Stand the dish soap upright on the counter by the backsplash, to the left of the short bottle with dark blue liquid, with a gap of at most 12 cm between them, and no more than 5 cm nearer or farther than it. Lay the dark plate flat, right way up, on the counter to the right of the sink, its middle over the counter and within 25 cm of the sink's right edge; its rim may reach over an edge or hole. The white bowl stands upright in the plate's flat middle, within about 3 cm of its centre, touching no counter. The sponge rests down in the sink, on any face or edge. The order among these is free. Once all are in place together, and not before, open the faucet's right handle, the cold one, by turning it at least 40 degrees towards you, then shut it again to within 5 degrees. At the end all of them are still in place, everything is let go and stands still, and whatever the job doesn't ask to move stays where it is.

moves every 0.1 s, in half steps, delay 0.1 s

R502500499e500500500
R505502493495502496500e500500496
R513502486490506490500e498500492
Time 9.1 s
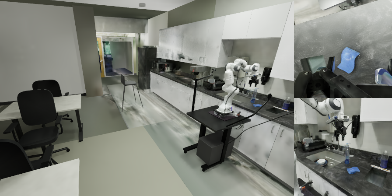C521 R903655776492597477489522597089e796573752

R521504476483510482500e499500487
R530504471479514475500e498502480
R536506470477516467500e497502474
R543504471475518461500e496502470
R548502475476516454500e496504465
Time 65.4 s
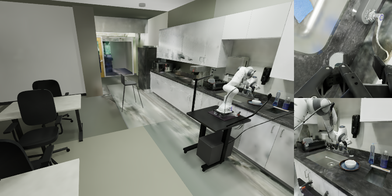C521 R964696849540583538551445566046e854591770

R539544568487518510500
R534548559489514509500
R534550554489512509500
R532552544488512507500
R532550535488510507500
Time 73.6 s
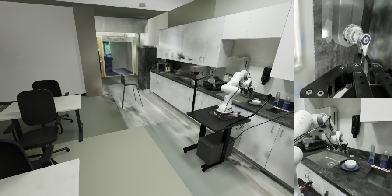C521 R975714870541590513583457536012e860613797

R478500494511554512490
R478500494511554512490
R479500496510554510490
R477500497510552510490
R485500497507538508490
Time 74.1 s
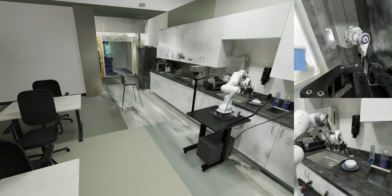C521 R971714869539592506592461504012e857612801

R490500499503522505490
R495500499500512504490
R496500498499508503490
R496500498499506503490
hold
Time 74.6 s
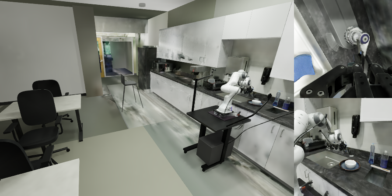C521 R970714869538592504592463492012e856612802

hold
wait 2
R503500498495486499490
R511500498492470498490
R516500500488456495490
R522500501488446491490
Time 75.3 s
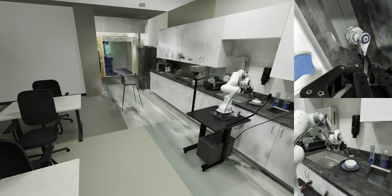C521 R970714869538593504593463495012e856612802

R525500504487440489490
R526500506489436488490
R527500507488436486490
R527500510489436485490
R526500513488436484490
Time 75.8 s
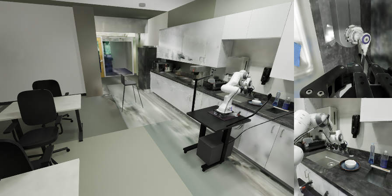C521 R973714869539592511588460525012e859612799

R527500515488436484490
R525500516489436481490
R524500518489436481490
R521500516491450484490
R520500519491450484490
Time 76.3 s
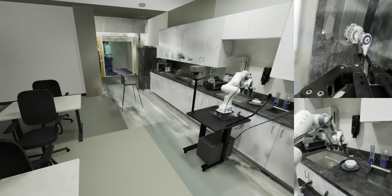C521 R976714871540590519573456553012e863613794

R519500521491446484490
R518500520494454485490
R514500517496466489490
R512500514497478490490
R510500513497482490490
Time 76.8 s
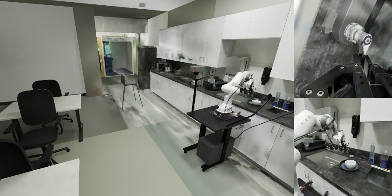C521 R978713872540589524560455566013e866614791

R510500513497484490490
R509500511498484492490
R509502511499488494490
R508502509500492496490
R508502509500494496490
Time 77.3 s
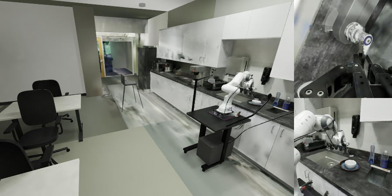C521 R978713872540588525556455570013e866614791

R508502509500496496490
R508502509
R508502509
R508502509
R508502509
R508502509
R508502509
R506502506504506500533
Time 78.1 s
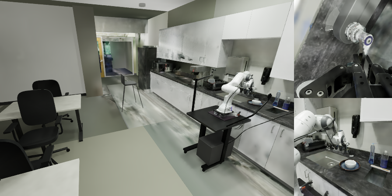C521 R978713872540588525554455571013e866614791

R502502503505516501533
R500502500506524503533
R496506493507534508525
R488502484505532509517
R482496476502526508508
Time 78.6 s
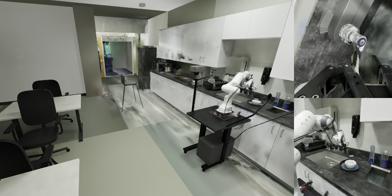C521 R978712874542587525557453568042e865614792

R475488468502522508500
R471482461500520507500
R460472454500520507500
R451464452501518509500
R438446448501518509500
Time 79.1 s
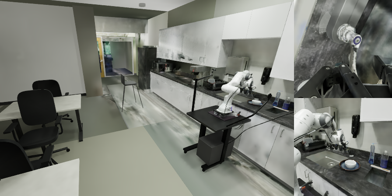C521 R977708873543587525558453566046e863610791

R429430444501518509500
R422420441501518509500
R415418440501518509500
R428448447500518512500
R443478452498518513500
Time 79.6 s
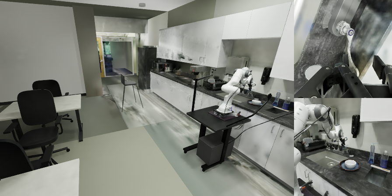C521 R970692870545586525557451566046e855599787

R458504459499520514500
R469520467501520513500
R476524470501518513500
R480520473502518511500
R484512477501516509500
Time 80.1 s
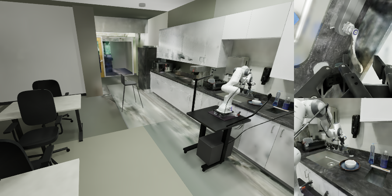C521 R965690867543587524560453565046e851594784

R490502483501512506500
R494496490502508503500
R496496498
hold
hold
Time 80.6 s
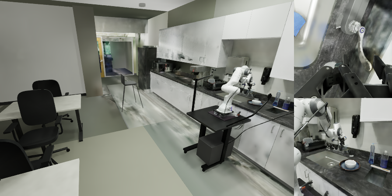C521 R963691864542588521565455561046e850593784

R502502503
R504502502
R504502502
R504502502
R504502502
R504502502
R504502502
R504502502
R504502502
R504502502
R504502502
R504502502
R504502502
R504502502
R504500502
R504498502
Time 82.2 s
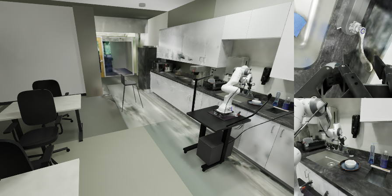C521 R963691864541589521565455561046e850593784

R504498502
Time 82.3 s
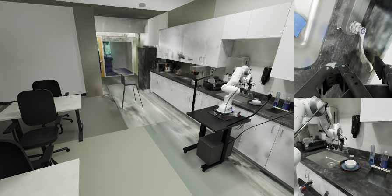C521 R963691864541589521565455561046e850593784

done
